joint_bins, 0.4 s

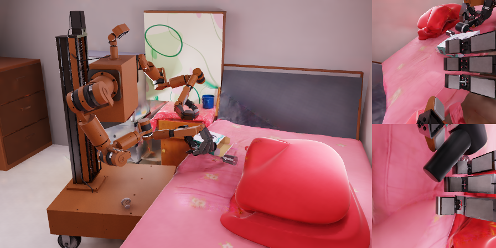R joints 110 -106 -145 -73 -91 60 73, 457 -28 61, 11 -7 -99, -57 81 -12, 16, tips -136 -53 130, -146 -102 120, -102 -111 110, -64 -122 100. L joints -105 -35 -92 93 -110 -121 -24, 403 441 124, 93 1 -36, 1 -100 -1, 35, tips -134 63 126, -131 103 125, -107 130 125, -82 153 114. Camera 570 -1773 860, -10 93 -34, 99 11 0

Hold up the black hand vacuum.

127 128 130 125 129 126 124 31 128 128 128 128 128 128 128 128 128 128 128 128 128 128 128 128 128 128 128 72 128 128 128 128 128 128 128 128 128 128 128 128
